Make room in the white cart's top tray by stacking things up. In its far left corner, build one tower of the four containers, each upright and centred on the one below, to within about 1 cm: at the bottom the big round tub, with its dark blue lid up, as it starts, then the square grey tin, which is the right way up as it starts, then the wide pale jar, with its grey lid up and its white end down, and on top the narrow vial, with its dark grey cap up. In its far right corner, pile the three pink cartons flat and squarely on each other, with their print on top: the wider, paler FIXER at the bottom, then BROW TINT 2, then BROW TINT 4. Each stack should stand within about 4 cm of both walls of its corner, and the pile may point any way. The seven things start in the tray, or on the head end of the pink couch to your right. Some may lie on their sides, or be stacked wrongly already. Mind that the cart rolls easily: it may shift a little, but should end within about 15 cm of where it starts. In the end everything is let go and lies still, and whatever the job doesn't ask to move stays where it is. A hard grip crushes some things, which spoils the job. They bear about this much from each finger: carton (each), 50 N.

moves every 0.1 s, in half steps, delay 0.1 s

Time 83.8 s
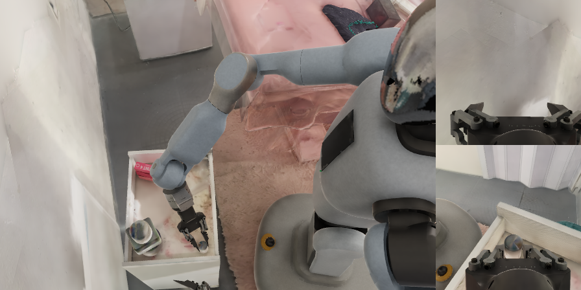C562 R487799312533577445414501449029e515686402 L466707264412529538540500592104e618713231

R499462498
R497422499500506500490
R496394497498512501490e508456573
R491370496498518501490e516454584
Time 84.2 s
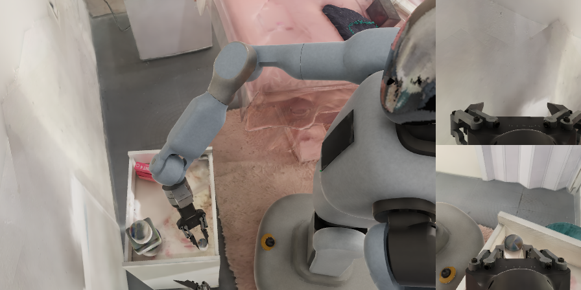C562 R487789312531577445412501452029e515680408 L466707264412529538540500592104e618713231

R486356492497522499490
R461356492496524502490
R439366497496526502490
R415386503498526501490e505470522
